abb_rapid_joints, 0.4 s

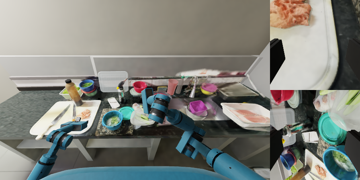R joints 152 -104 31 99 14 -111 -30, 535 -64 316, 69 16 -71, -70 -12 -71, 65. L joints -86 -86 108 -123 14 72 -18, 534 429 85, 75 2 -66, 1 -100 -2, 63. Torso joints 414. Base. Camera 57 3 763, 81 -2 -58, -1 -100 1
T_ROB_R: MoveAbsJ [152.0,-103.8,30.8,98.7,14.1,-110.5,-30.3], vmax, fine, tool0;
T_ROB_R: g_MoveTo 64.7;
T_ROB_L: MoveAbsJ [-85.6,-86.2,108.3,-123.3,13.9,72.3,-18.2], vmax, fine, tool0;
T_ROB_L: g_MoveTo 62.9;
Set_torso [413.6];
Set_base [0.0,0.0,0.0];

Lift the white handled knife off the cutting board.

T_ROB_R: g_MoveTo 64.1;
T_ROB_L: MoveAbsJ [-90.2,-83.4,96.5,-119.0,5.7,78.0,-7.1], vmax, fine, tool0;
T_ROB_L: g_MoveTo 62.3;
Set_base [-0.1,-0.2,0.0];
